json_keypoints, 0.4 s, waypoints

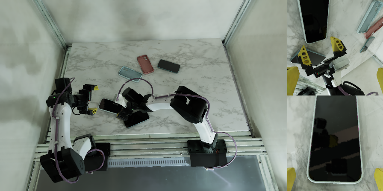R 234 152 30, 20 65 -73, 96 -29 0, 93. L 222 263 181, 43 -47 -77, 83 -12 54, 92. Camera -179 12 985, 46 1 -89, -2 -100 -2
{"right": {"points": [210.5, 74.4, 118.4, 180.4, 168.9, 30.4, 288.0, 135.9, 30.1]}, "left": {"points": [170.2, 319.3, 273.2, 268.8, 256.1, 211.3, 175.7, 270.0, 150.3]}}

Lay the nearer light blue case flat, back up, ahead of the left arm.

{"right": {"points": [214.5, 83.1, 112.9, 186.7, 183.5, 30.8, 294.3, 149.0, 29.9]}, "left": {"points": [170.1, 319.3, 273.2, 269.1, 256.0, 211.6, 175.3, 270.1, 150.1]}}
